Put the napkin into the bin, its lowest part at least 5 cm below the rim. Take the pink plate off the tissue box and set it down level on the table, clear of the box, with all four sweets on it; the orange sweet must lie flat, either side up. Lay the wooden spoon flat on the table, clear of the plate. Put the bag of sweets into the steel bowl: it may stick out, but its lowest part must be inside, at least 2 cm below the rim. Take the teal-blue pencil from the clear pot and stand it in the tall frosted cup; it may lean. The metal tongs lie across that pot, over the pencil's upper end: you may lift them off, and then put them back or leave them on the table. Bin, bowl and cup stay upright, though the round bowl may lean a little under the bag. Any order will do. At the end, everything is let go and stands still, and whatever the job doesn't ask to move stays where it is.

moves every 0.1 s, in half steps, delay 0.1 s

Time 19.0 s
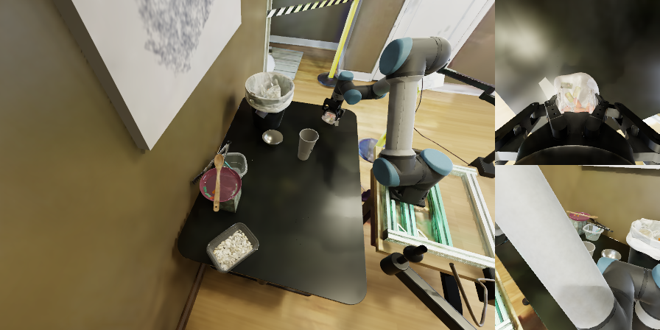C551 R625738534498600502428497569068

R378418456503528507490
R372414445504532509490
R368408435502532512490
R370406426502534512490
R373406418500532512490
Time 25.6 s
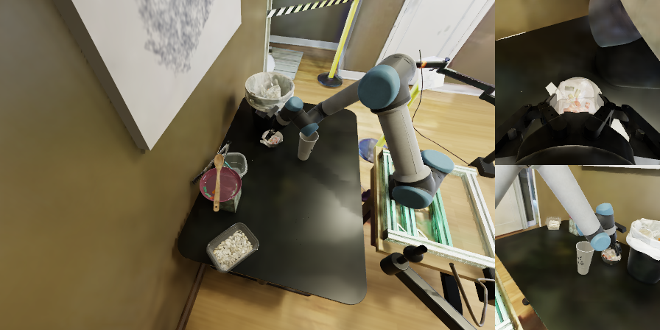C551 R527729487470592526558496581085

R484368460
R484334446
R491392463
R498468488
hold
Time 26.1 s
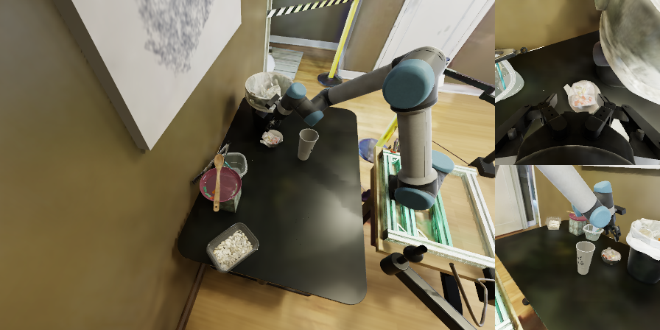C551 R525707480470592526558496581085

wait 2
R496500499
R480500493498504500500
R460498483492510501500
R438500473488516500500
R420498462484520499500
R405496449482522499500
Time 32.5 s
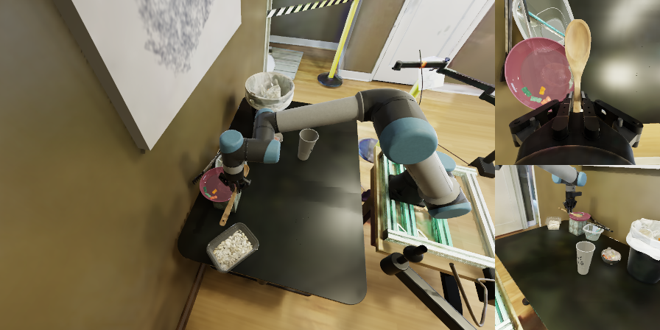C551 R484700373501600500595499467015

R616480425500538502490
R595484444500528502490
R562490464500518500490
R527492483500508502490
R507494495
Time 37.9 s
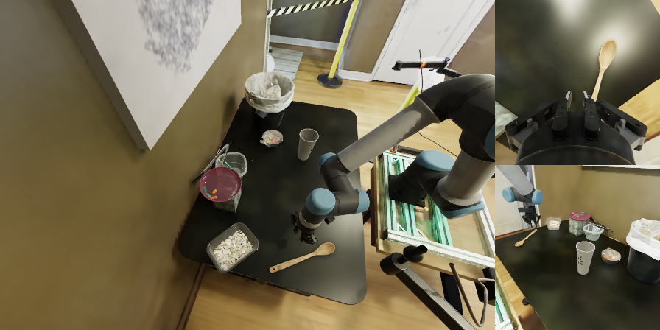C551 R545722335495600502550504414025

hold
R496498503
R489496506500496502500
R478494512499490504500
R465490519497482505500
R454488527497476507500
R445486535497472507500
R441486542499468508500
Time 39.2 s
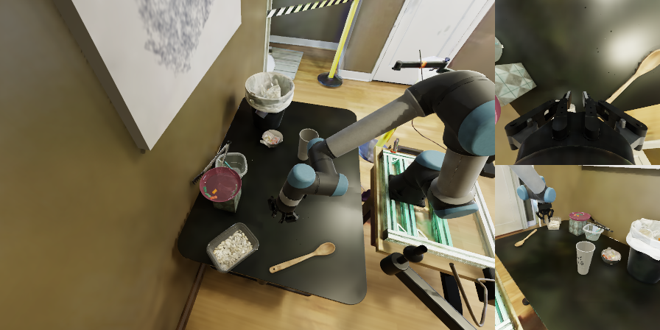C551 R522714351483598497580512441025

R426474575505456515500
R427474579507456515500
R431474580509458517500
R436474581511458516500
R442474580511460516500
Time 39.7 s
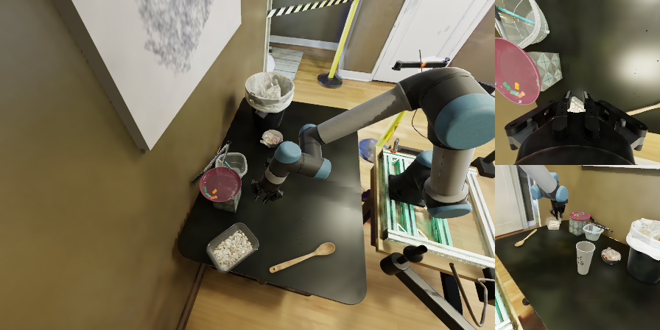C551 R505706369471596495593526473025

R445476577513462514500
R452480572512468512500
R459482565512472510500
R466486557510476510500
R474488548508478509500
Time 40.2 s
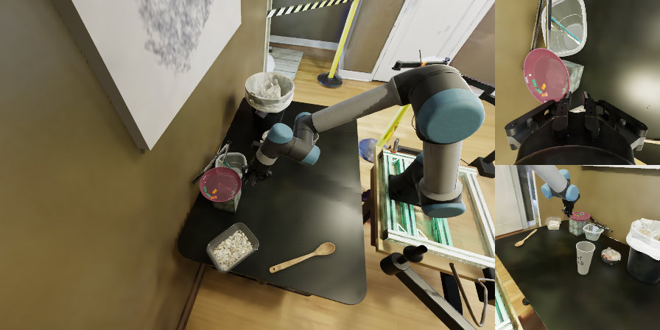C551 R494700386463593495593537501025

R480494536505484507500
R488498521505490503500
R493504507
R498504500
R500506498
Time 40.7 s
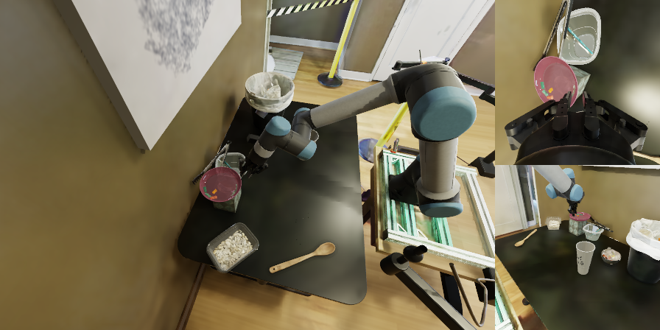C551 R491698392459591496591541512025

R500506498
R500506498
R500506498
R500504498
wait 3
R487524498
R468568494
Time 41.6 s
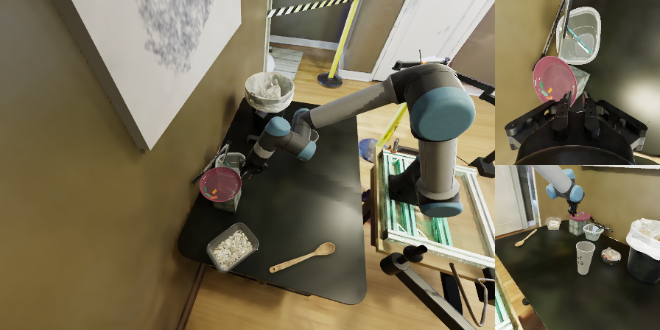C551 R491699392460591495591541512025

R460586493
R477556494
R493516497
hold
hold
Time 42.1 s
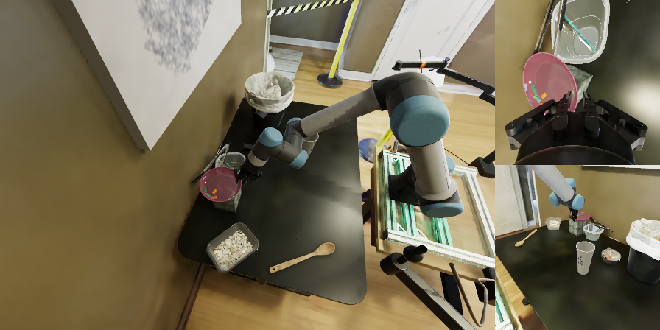C551 R485710391460591495591541512025

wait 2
R500498500500500500488
R500498500500500500488
R500498500500500500485
hold
R500498500500500500494
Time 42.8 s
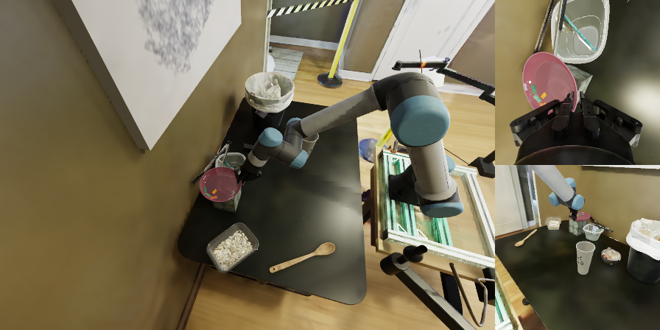C551 R485710391460591495591540512012

hold
hold
hold
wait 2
R500500500500500500494
R500500500500500500494
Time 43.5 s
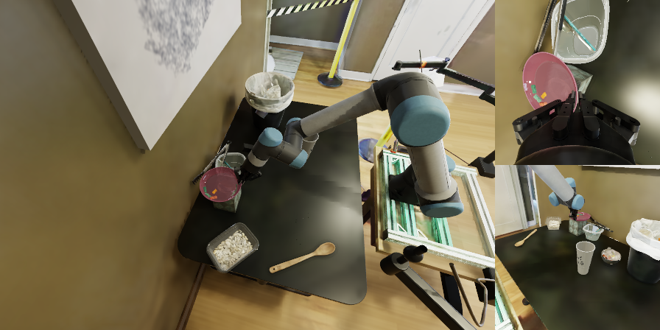C551 R485710391460591495591540512007

R500500500500500500493
hold
hold
hold
hold
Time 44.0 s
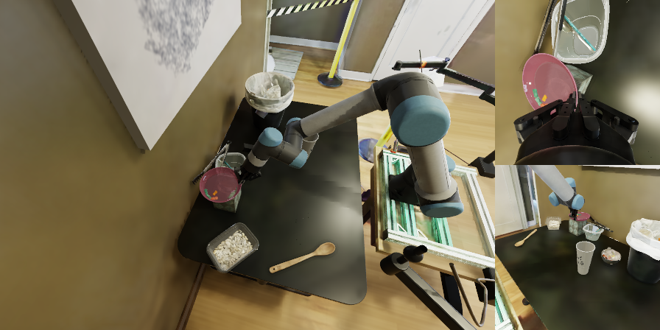C551 R485710391460591495591540512004

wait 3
R515494495
R559478479
R618462456
R664452439
R681456436
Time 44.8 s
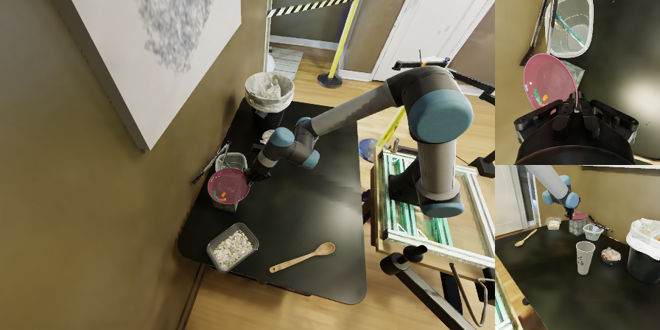C551 R499705386460592495591540512004

R665468445
R615484464
R554494484
R513500495
hold
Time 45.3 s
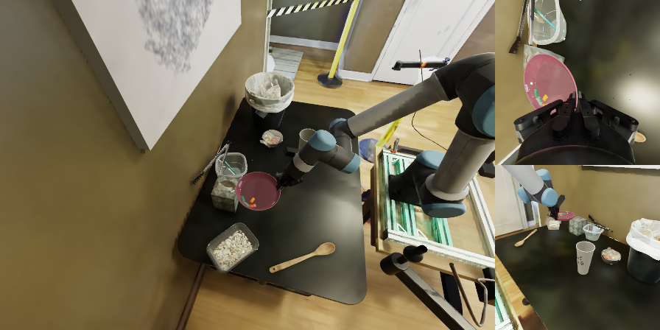C551 R526700377460591495591540512004

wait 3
R504510497
R512534490
R529566478
R547596467498500500496
R565614457
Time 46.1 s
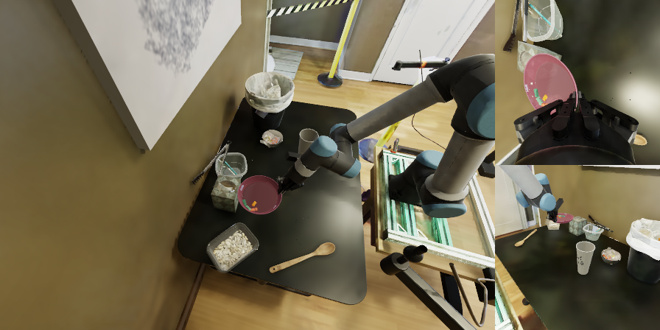C551 R529707374459591495590541512004

R582622450
R598618447498500500496
R608606447
R611590453
R608572458498500498496
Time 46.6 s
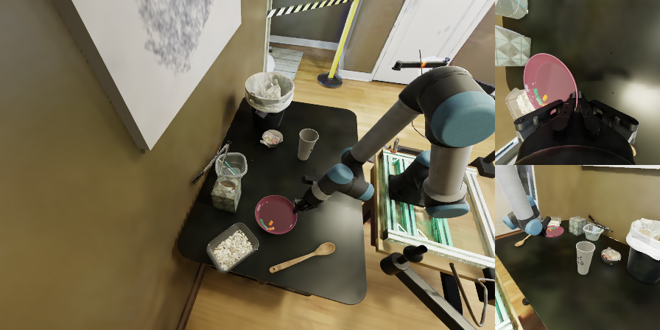C551 R549732363458591494590542511004

R595552466
R576534474
R550520483
R523510494
R508506499
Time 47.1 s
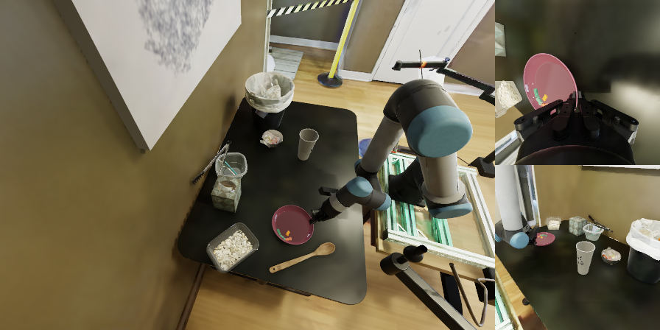C551 R566741357458591493590542511004

R504504499
R504504499
R502504500
R502504502
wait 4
R500502500
R500504500
R500506500
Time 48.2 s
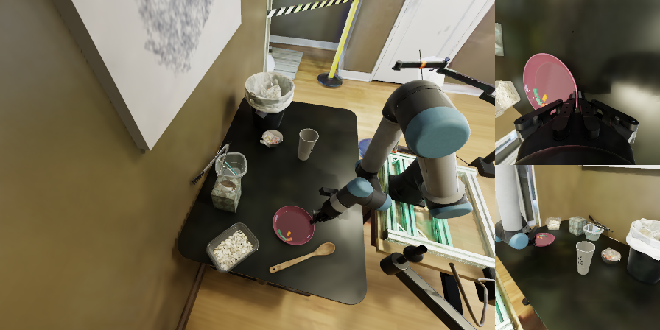C551 R567742357459591493590542511004

hold
hold
hold
hold
R500500500498500500514
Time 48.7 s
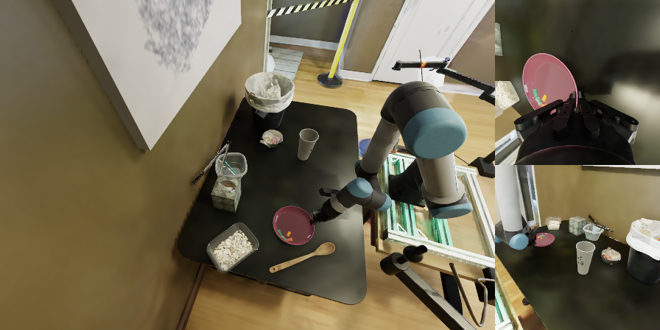C551 R567742357459591493590542511004

hold
hold
R500500500500500500492
R500500500500500500491
R500500500500500500491
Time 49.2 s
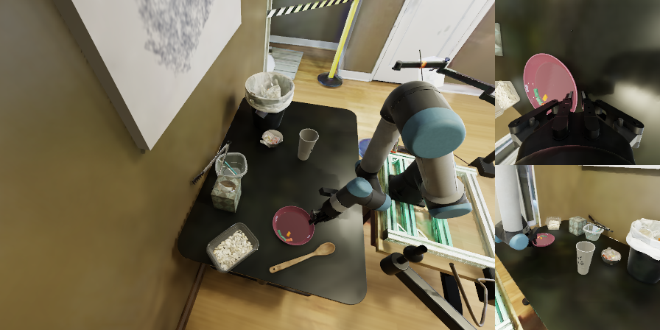C551 R567742357459591493590542510012

R500500500500500500506
R500500500500500500505
R500500500500500500508
R500500500500500500505
R500500500500500500511
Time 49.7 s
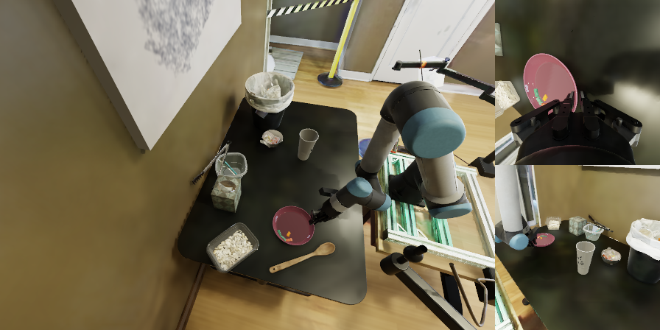C551 R567742357459591493590542510015

R500500500500500500507
R500500500500500500507
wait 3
R500496500
R498486500502502498500
R496470501501504494500
